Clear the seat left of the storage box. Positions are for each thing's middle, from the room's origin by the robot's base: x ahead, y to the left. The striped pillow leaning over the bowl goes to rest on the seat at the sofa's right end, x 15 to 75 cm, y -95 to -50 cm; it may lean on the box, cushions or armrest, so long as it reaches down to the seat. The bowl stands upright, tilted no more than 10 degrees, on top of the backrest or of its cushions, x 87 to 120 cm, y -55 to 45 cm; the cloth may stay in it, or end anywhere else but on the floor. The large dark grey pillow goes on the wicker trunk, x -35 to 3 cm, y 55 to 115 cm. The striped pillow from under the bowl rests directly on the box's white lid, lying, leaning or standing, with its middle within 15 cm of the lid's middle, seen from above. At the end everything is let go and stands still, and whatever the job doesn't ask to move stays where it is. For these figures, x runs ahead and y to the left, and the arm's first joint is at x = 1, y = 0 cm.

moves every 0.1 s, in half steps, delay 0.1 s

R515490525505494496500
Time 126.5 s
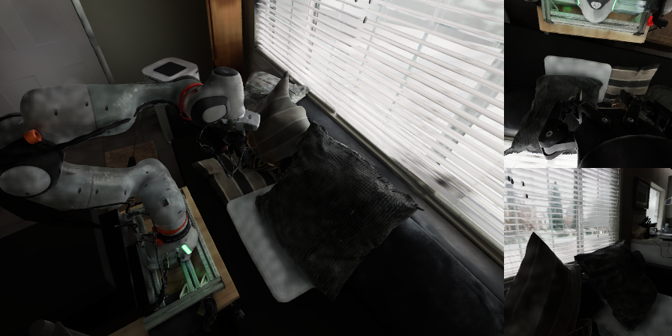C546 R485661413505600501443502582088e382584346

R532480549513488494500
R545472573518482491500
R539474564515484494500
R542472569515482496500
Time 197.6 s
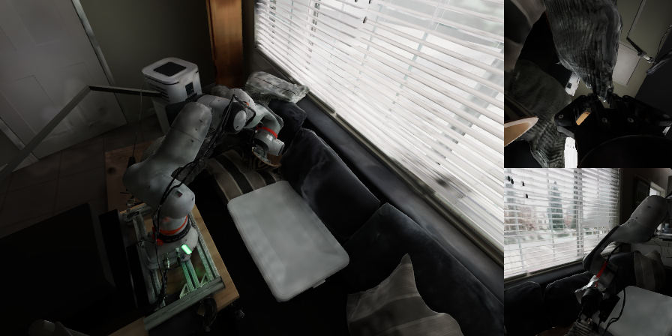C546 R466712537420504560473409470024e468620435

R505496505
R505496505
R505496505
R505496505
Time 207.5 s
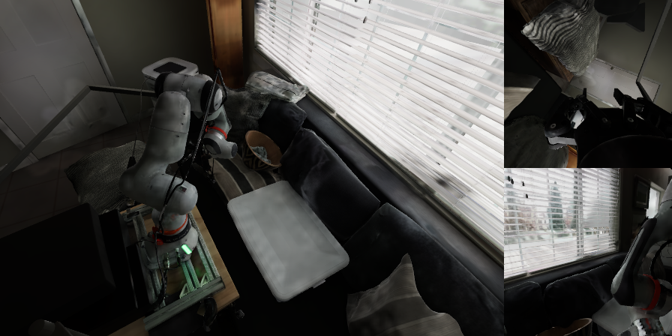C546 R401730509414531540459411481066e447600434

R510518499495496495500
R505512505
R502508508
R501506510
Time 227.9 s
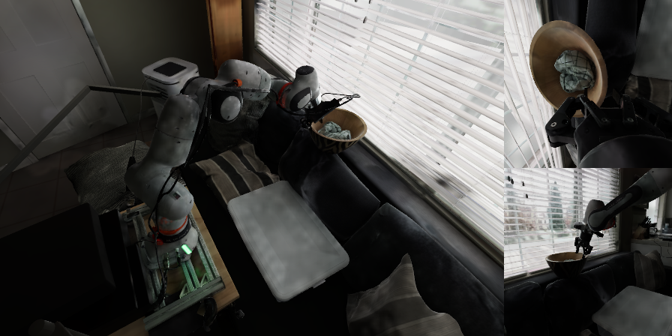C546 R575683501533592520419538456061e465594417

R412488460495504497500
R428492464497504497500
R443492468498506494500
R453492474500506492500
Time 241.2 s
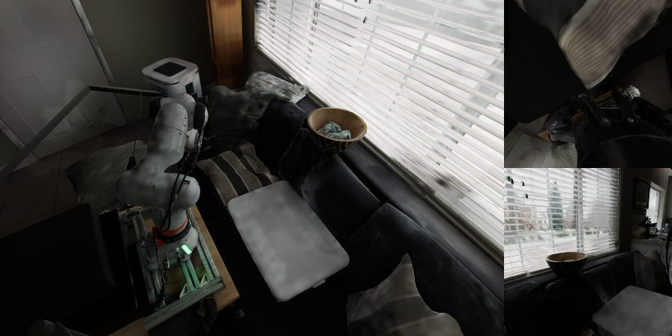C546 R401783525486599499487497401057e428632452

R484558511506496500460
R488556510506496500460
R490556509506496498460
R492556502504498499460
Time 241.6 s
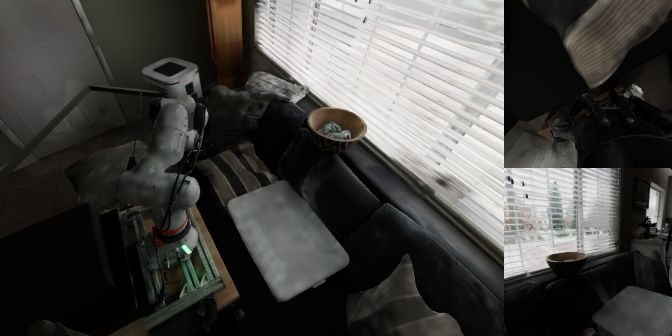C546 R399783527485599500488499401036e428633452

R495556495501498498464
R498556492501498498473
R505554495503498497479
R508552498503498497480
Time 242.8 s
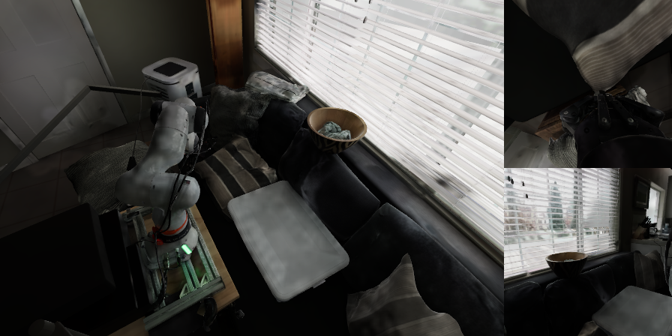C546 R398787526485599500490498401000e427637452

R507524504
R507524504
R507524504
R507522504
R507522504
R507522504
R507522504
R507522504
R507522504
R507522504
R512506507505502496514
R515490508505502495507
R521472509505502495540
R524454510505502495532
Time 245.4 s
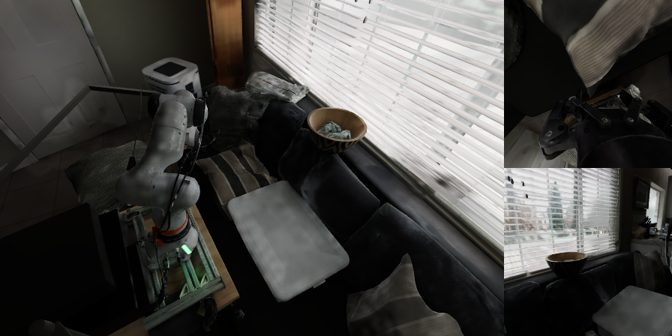C546 R402776528488599503489502401088e429627450

hold
R501506502
R499506504
R498506507
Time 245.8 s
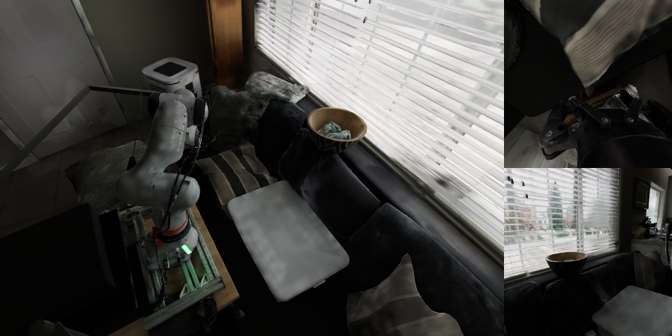C546 R402776527488599502489501401088e429626450

R498506507
R498506507
R498506507
R498506507
R498506507
R500506506
R500506506
R499504504
R499504504
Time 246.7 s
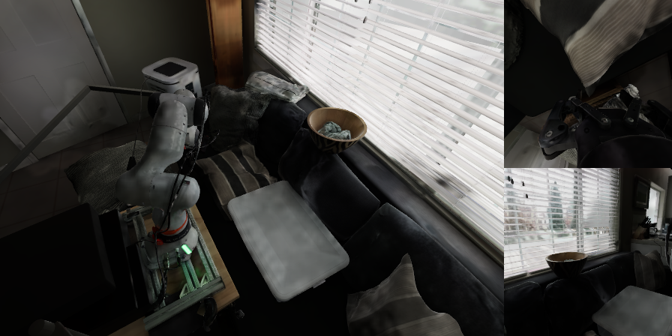C546 R402776527487599503489501401088e429627450

hold
hold
hold
hold
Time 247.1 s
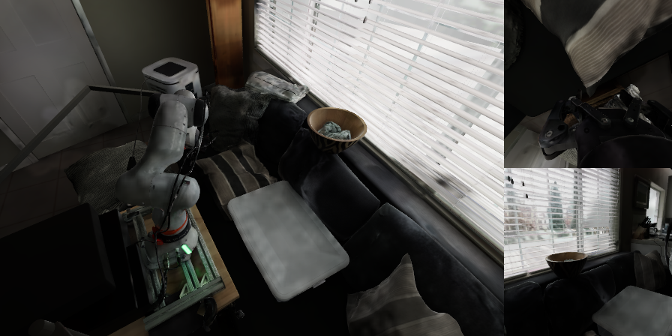C546 R402777528487599503489502401088e429628450

hold
R490512509498504501500
R479526520498510501500
R471542529498514501495
R467550530496514499495
R473544524496512499500
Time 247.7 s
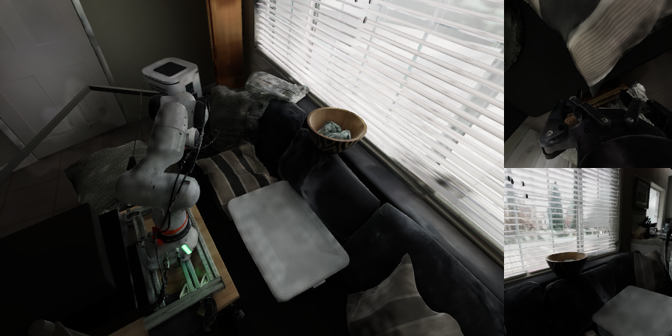C546 R399780531486599504485502401083e428632451

R483542515496510499500
R493538510495508497500
R498534507495506497500
R501524504495504497500
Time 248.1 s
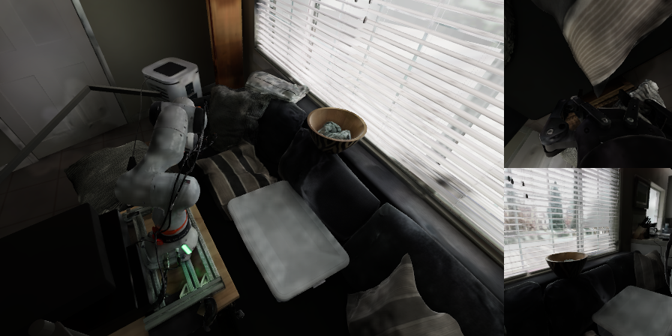C546 R396786533486599505482502402083e426638453

R501522502495504497492
R500518500495504497492
R499520498495504497494
R499520498495502497500
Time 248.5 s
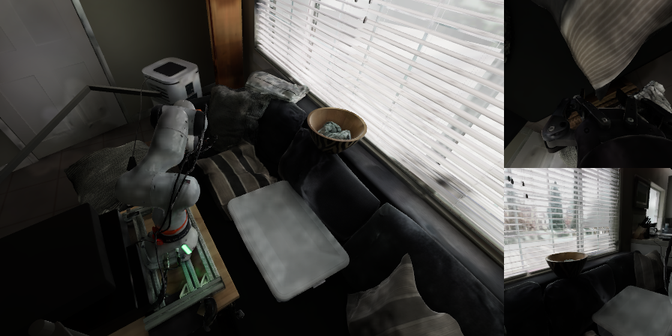C546 R396789533486599505482502402075e426642453

R499522498495502497500
R499518498495502497500
R499512498495502497500
R501506498495502497500
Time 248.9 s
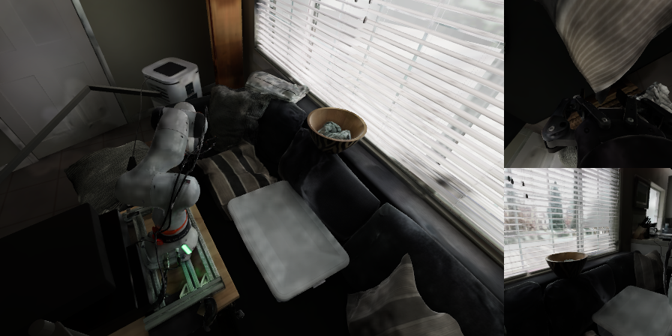C546 R396792533486599505481502402075e426644453

R501502498495502497500
R501500498495502495500
R501500498495502497500
hold
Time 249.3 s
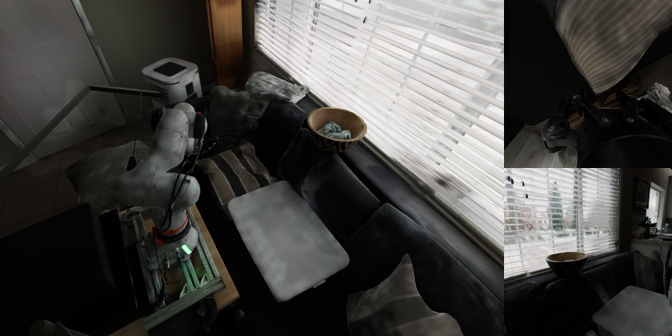C546 R396792533487599504482501402075e425645453

hold
hold
hold
hold
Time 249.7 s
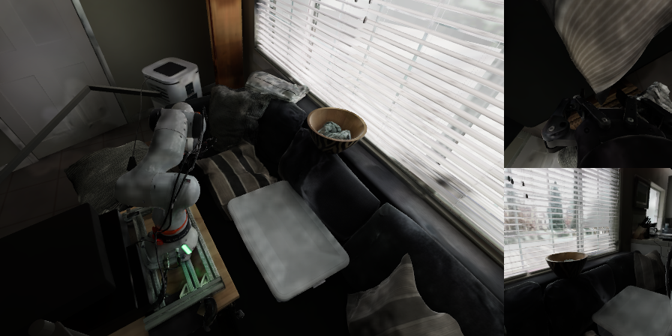C546 R396792533487599503481500402075e424645453

hold
hold
hold
R499498498500500500460
R498498499500500500460
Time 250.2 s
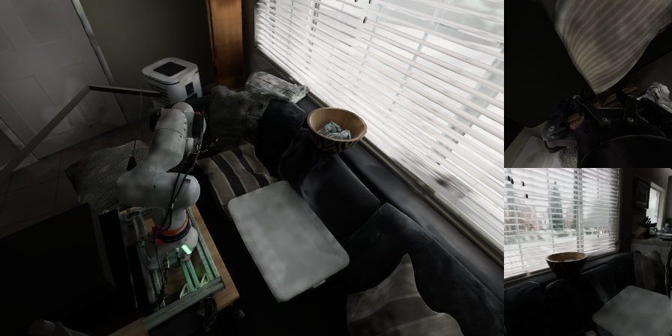C546 R396792533487599503481500402072e424645453

R499498498500500500460
R499498498500500500460
R499498498500500500460
R499498498500500500460
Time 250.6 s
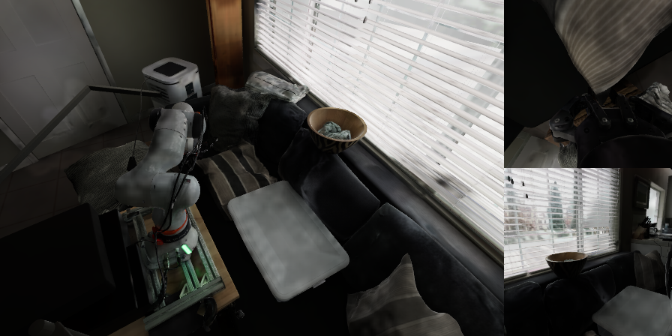C546 R396792533487599503481500402036e424645453

R499498498500500500464
R499500498500500500473
R499500498500500500473
R499500498500500500473
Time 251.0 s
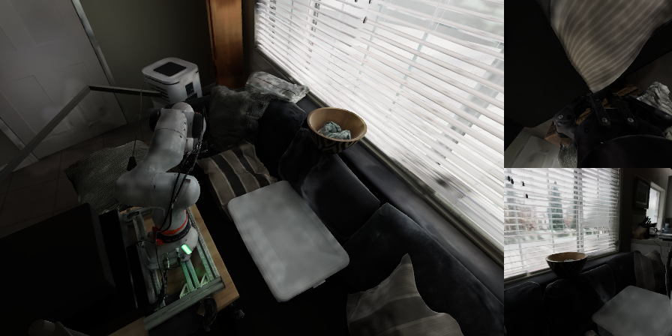C546 R396792533487599503480500402027e423645453

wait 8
R485498504500502500490
R468498511498504501490
R453498517498506499490
R441498525498508499490
R436498532498508499490
R438500538498508499490
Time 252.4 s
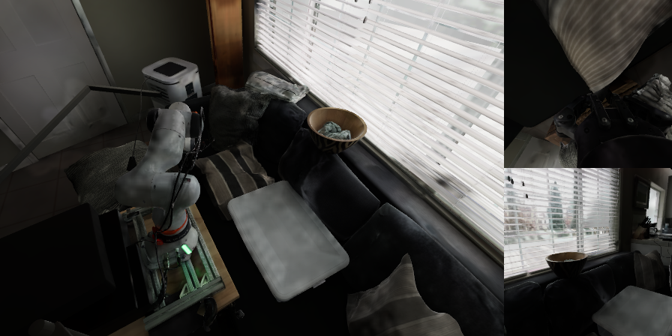C546 R389791534487599501477499403026e420645453

R449494541498508501490
R456486543497508505490
R476464542494506510490
R492446538492504515490
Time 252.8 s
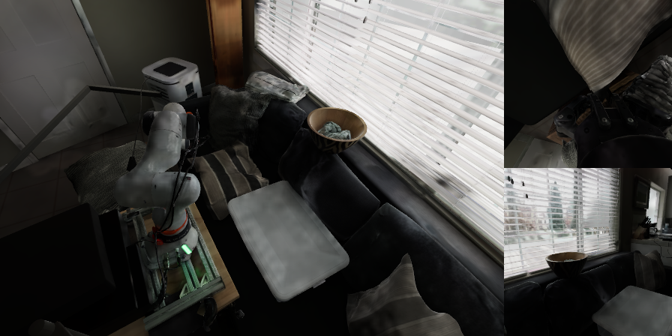C546 R382789537487599500473496404026e417647453

R503432534491502519490
R512422528490500524490
R520416526490498524490
R525412524490498524490
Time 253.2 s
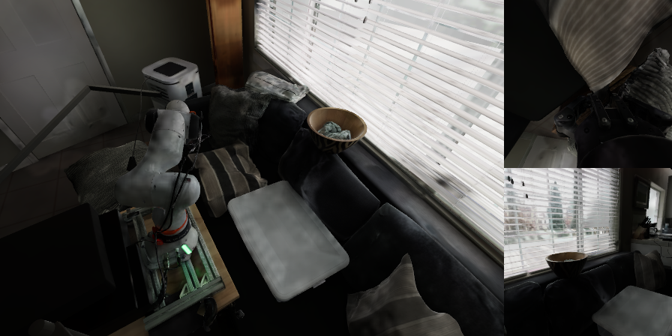C546 R383781540479598496471490405025e421645453

R527414522490498524490
R527414522490496524490
R529418521490496524490
R531418522492496523490
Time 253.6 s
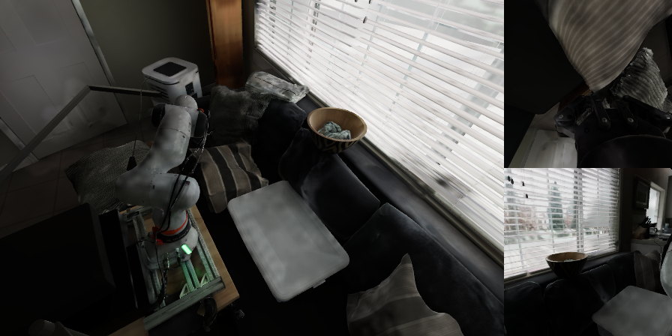C546 R387770543470595491472482406025e429641453

R534420524492496525490
R534422526492496525490
R537422527492498525490
R540424530492498525490
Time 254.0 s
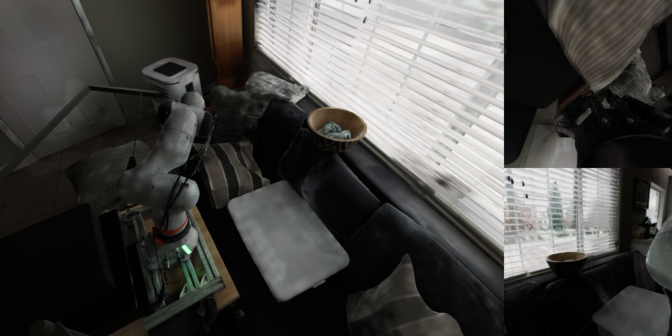C546 R392760545461591487473475407025e434639452

R542426530492496525490
R544428531492496525490
R543432534492498525490
R543436536495498526490
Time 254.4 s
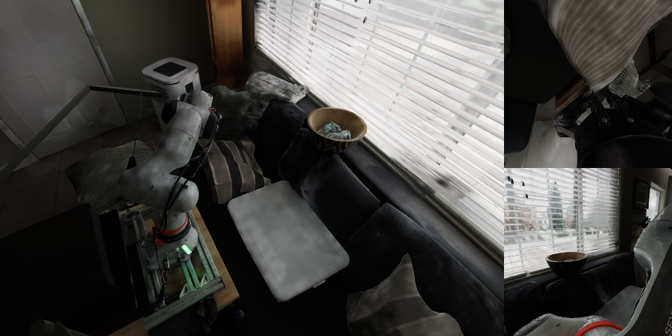C546 R398749547453586481476467409025e438640452

R529458531498498521490
R518478526500500516490
R508492523503500512490
R503500518503498512490
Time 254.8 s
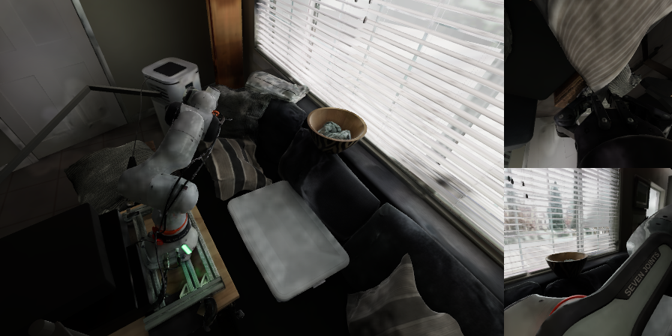C546 R401744549449583479478463410025e440643452

R502498516505498509490
R504498515505498509490
R505496517506498507490
R509494516505500505490
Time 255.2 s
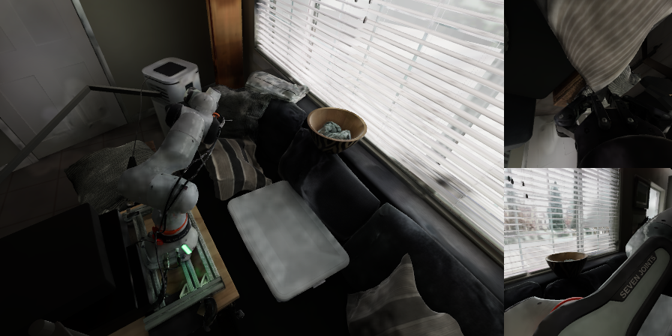C546 R401744550446582479480463409025e440645452

R510494512
R508494508
R505494503
R502496499
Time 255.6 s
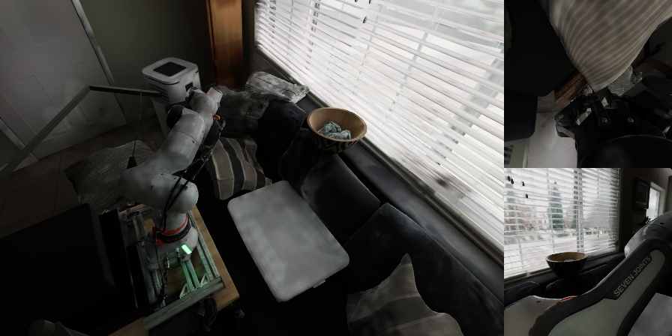C546 R402744552445581480480464409024e440647452

hold
hold
hold
hold
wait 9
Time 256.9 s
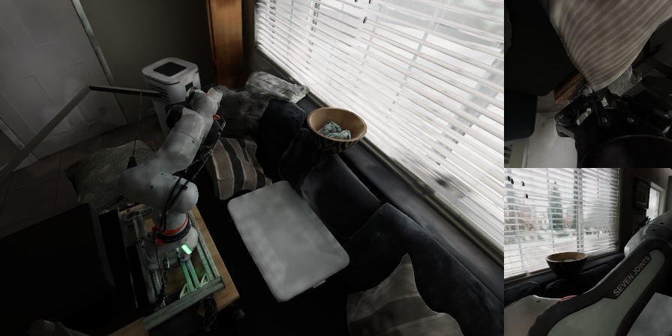C546 R401744551445581480481464409024e440647452

hold
hold
hold
hold
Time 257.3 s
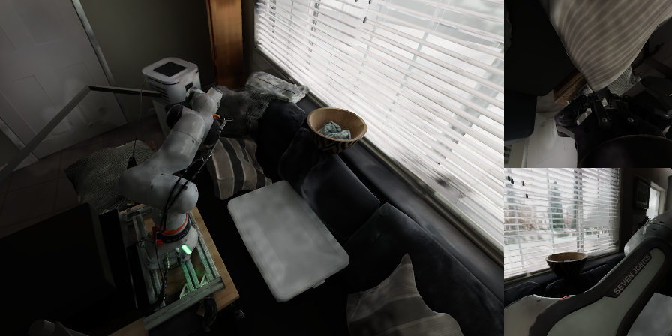C546 R401743551445581480481464409024e440646452

hold
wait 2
R500490485497496503490
R498478469493492506490
R495470454492486508490
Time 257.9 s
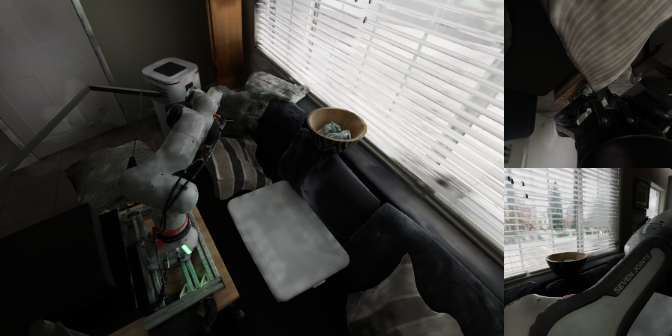C546 R401743551445581480481464409024e441645452

R495462439491482511490
R493460431491480511490
R494460425491480511490
R491462422491478511490
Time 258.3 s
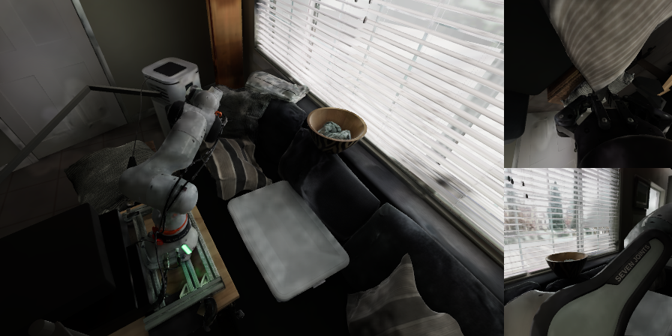C546 R401739544444579474488461409024e443640451

R489464418491478511490
R492474434493482510490
R492476436493482510490
R494478441494484508490
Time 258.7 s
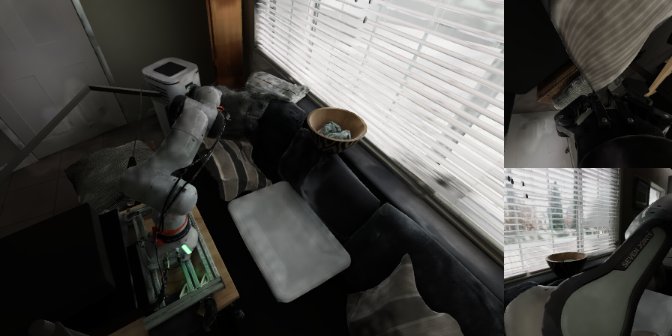C546 R400736537444576468495459409024e446634449

R495480443494484508490
R495482454494486508490
R497484459496488507490
R498484463496488507490
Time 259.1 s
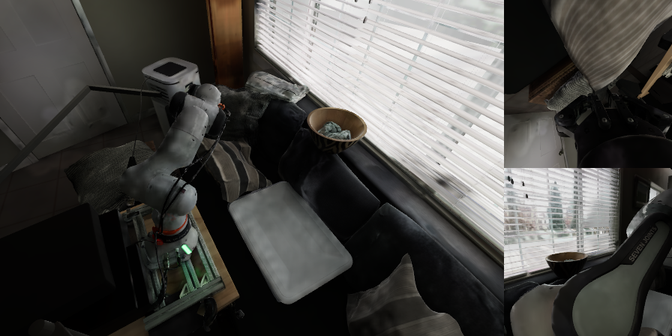C546 R399735532444575465500458409023e447630448

R498484463496488507490
R499484465496488507490
R497484466496488507490
R497484466496488507490
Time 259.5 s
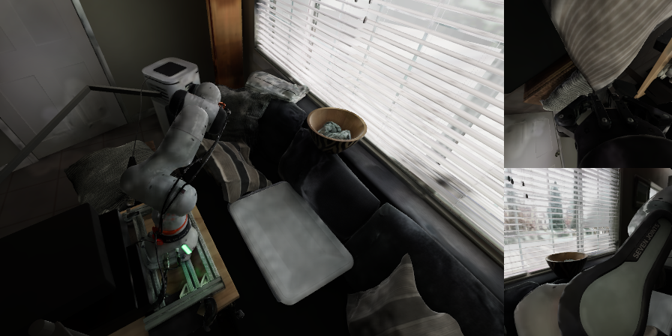C546 R399734528445575463503457410023e448628447

R498486471496490507490
R500488477496492507490
R500490479495492505490
R501490481495492505490
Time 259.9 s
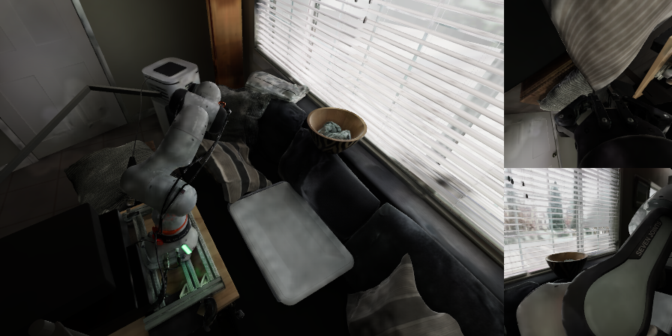C546 R399733527445574462504457410023e448627447

R501490483495492505490
R501490483495494505490
R502492485497494505490
R503496489497496503490
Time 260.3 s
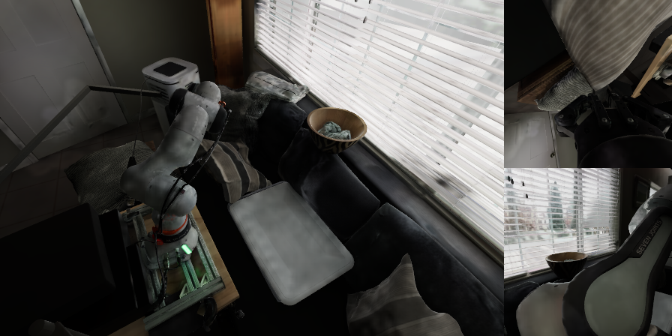C546 R398732526444573460507456410023e448627447

R504498493
R505502495
R505504496
R506504498
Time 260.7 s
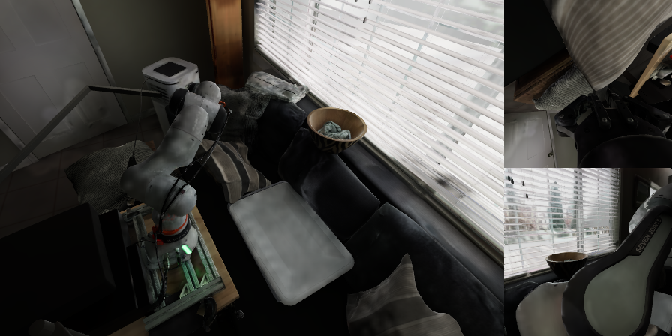C546 R398731525444572459508456411023e448626447

R504504499
R490520493498500494490
R473538487499498490490
R457556481501496483490
R448570479504496476490
R448582483506498471490
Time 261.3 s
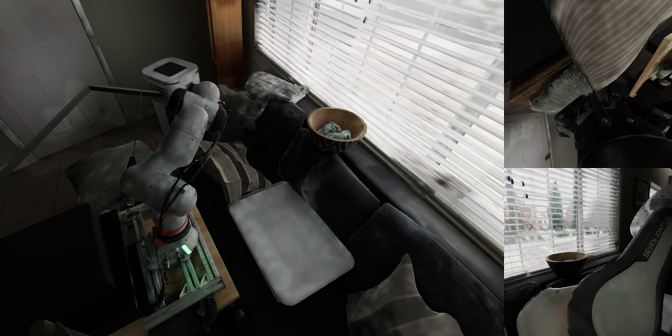C546 R394735522447573457510455411023e446626447

R451582489508500469490
R461584494509500466490
R471586500511502466490
R478588502511502466490
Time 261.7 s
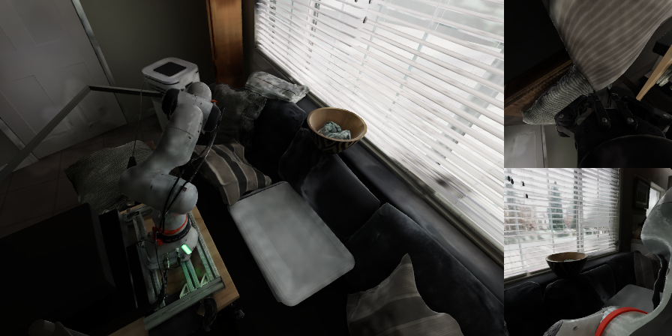C546 R386745517457579456508454411023e440627449

R483592505511502466490
R489596505511502466490
R494600508511502464490
R503602510511502466490
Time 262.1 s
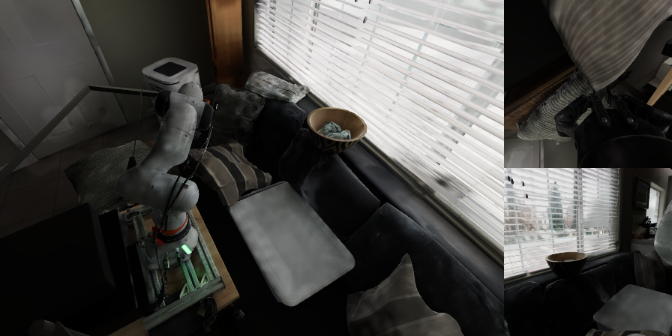C546 R382755514468584457504456411023e434628450

R511598511510502468490
R514588515509502473490
R512566522509504479490
R508556529510506483490
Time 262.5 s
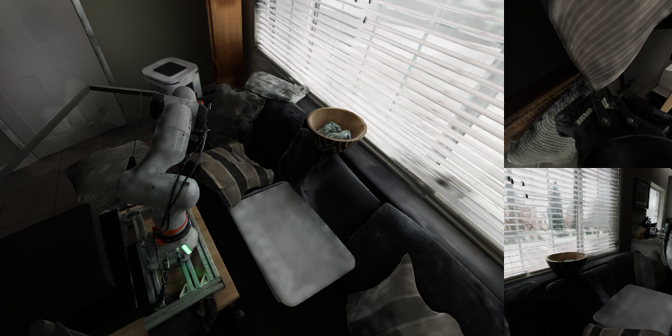C546 R384764511479587456501455411023e429631451

R503550534510506485490
R500550535512506484490
R498550536513506486490
R495550535513506486490
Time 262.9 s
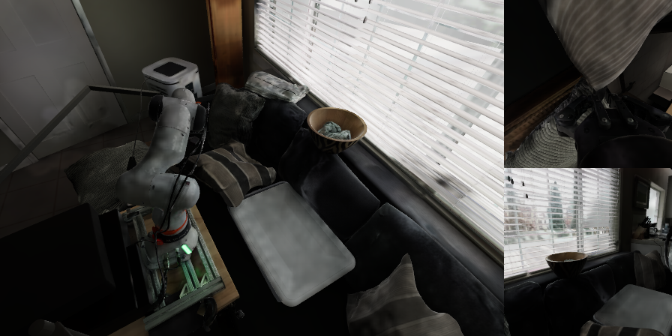C546 R385767510483588456500455411022e427633452

R495550535511504487490
R495550535511504487490
R493544535511504489490
R494538537512506490490
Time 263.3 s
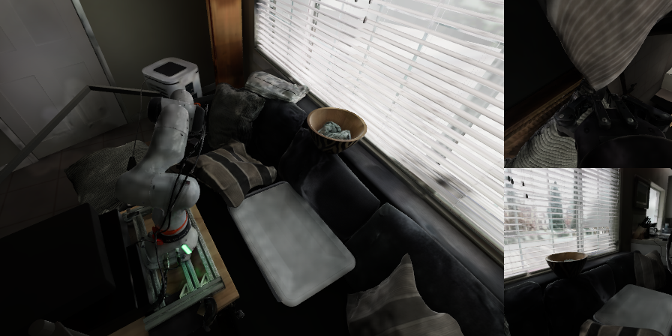C546 R386770510486588456499455411022e426634452

R494532537512506490490
R492530538510506493490
R492530538510506493490
R491528536510504493490
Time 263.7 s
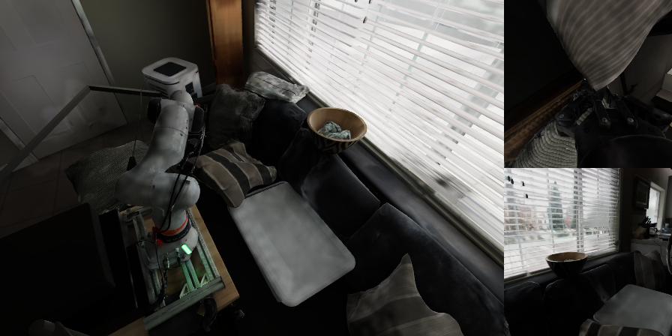C546 R386771510487589456497455411022e425635452

R490526532511504495490
R489518526510502497490
R489508520506500498490
R493500512
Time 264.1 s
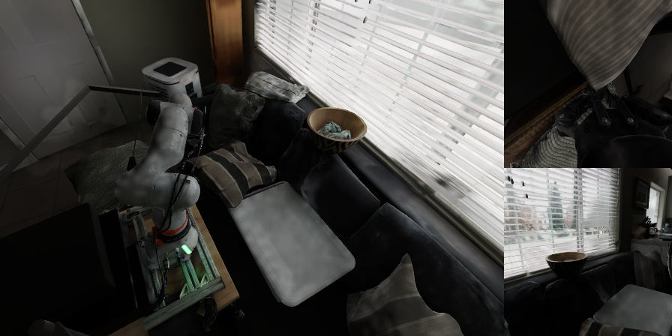C546 R385775514489591460494459409022e423638453

R498496507
R502494501
R503496497
R503496495
